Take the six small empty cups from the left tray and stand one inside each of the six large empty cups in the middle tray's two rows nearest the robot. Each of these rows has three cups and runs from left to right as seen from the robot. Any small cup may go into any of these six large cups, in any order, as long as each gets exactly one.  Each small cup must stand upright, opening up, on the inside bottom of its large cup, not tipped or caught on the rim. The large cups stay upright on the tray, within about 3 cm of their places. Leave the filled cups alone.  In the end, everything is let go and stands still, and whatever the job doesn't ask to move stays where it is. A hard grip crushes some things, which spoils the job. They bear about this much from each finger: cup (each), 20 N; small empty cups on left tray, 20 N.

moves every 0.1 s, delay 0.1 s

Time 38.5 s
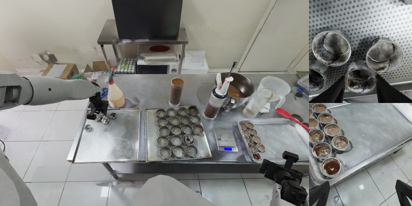C551 R640684303547563562586485450089e555652178 L416698387499600499402499517041e380574313 E531551

L511471500
L526475493501498499500
L537480488501497499500
L552487482500496499500
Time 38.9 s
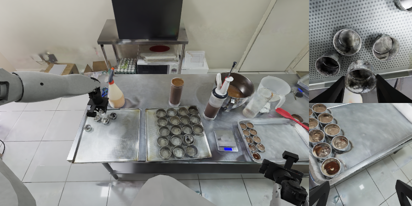C551 R640684303547563562586485450089e555652178 L423690384498600500401498514041e378571311 E531551

L562492478500496498500
L569495477500496498500
L570496476500496498500
L569496477501496499500
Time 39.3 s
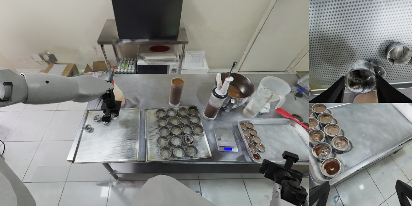C551 R640684303547563562586485450089e555652178 L446689375498600499400498506041e381573314 E531551

L568496477500496498500
L568496476500496498500
L568496477500496499500
L569496476500496498500
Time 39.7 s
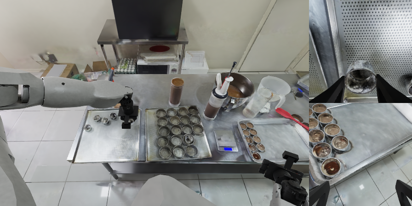C551 R640684303547563562586485450089e555652178 L470689365497600499400497498041e390580319 E531551

L570496476500496498500
L569496475500496499500
L569496475500496499500
L570495475500497498500
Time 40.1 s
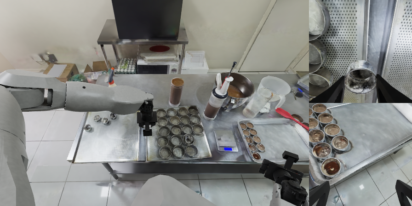C551 R640684303547563562586485450089e555652178 L495689355497600499400497491041e403589324 E531551

L569495475500497498500
L562496478500496498500
L556497480500497498500
L543499485500498499500e533509508
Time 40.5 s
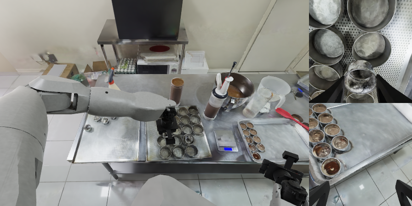C551 R640684303547563562586485450089e555652178 L519689344500600499401499486041e417597327 E531551

L533500490501498500500e527506506
L522500498
L515503498500499499500
L508504500
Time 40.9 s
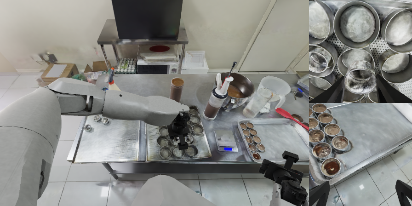C551 R640684303547563562586485450089e555652178 L529690341500600499401500484041e426600329 E531551

L503504501
L501501501
hold
hold
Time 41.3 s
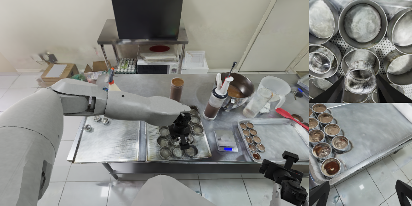C551 R640684303547563562586485450089e555652178 L529691342500600499401500484041e428601329 E531551

L501498501
hold
L500505501
L500512502
L500517501
L500518499
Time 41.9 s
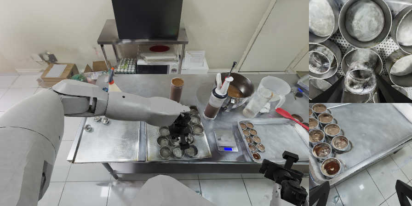C551 R640684303547563562586485450089e555652178 L530695343501600500402501482041e428602328 E531551

L500515497
L500512498
L501507500
L501505500
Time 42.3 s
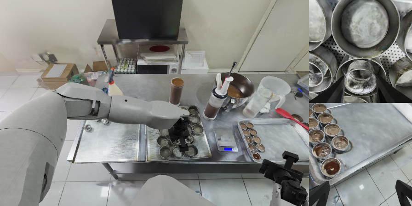C551 R640684303547563562586485450089e555652178 L529700343501600500402500482041e430604327 E531551

L500502500500500500514
L500500499500500500505
hold
hold
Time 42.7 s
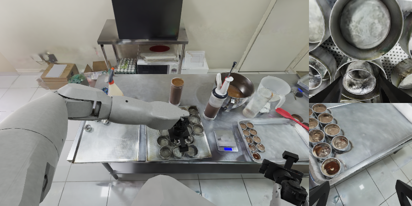C551 R640684303547563562586485450089e555652178 L530701343501600500402501482047e430604327 E531551

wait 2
L500496499
L500493500
L500489501
L500484501
L494480504
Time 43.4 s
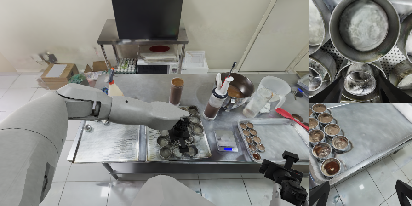C551 R640684303547563562586485450089e555652178 L529700341500600499401500483047e429604327 E531551

L488477508
L476476516501501500512
L465479521501502500512
L449485526501502501508
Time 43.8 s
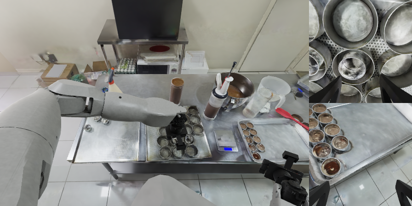C551 R640684303547563562586485450089e555652178 L522692344500600499401500486057e421599328 E531551

L440490529501501501500
L436493531500501501500
L436495531500502500500
L436496530
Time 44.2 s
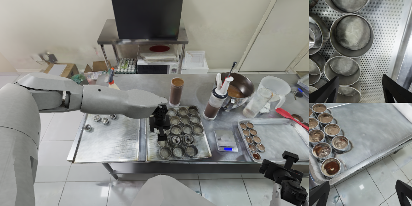C551 R640684303547563562586485450089e555652178 L500690355501600499401501489058e406590325 E531551

L436496529501502501500
L434497529
L435498528501502501500
L435498528500502501500
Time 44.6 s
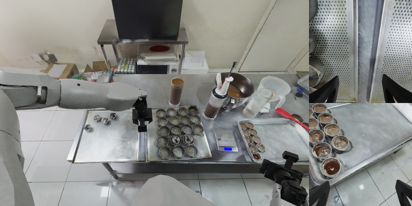C551 R640684303547563562586485450089e555652178 L477689366502600500400502493058e393582321 E531551

L434498526500502501500
L435498527500502501500
L435498527500502501500
L441499524
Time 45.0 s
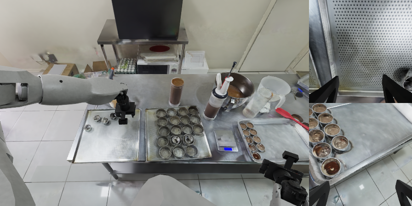C551 R640684303547563562586485450089e555652178 L454689377502600500400502498058e385575316 E531551

L448499521501501501500
L460501515
L469503512
L480506508499501501500
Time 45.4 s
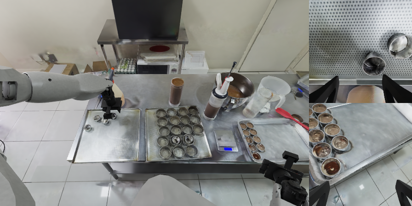C551 R640684303547563562586485450089e555652178 L436690384501600501400501499058e381573314 E531551

L487507504
L495507502
L498507500
L500504500
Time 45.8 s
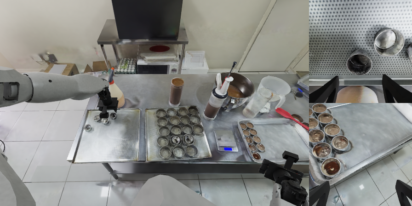C551 R640684303547563562586485450089e555652178 L433693385500600500400500500058e382573314 E531551

hold
hold
hold
hold
L501498500
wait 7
L500506500
L500514500
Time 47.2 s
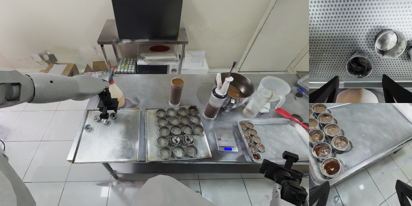C551 R640684303547563562586485450089e555652178 L433694385500600500400500500058e383575315 E531551

L500519499
L499520497
L500512499500500500495
L500506500501500500495
